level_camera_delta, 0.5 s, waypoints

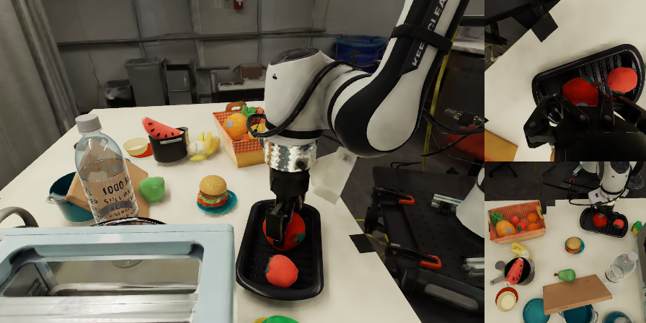R 81 410 420, 2 100 -1, -50 0 -87, 72. Camera 439, -1 50 87, 100 2 0

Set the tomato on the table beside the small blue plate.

R490465505502501500459
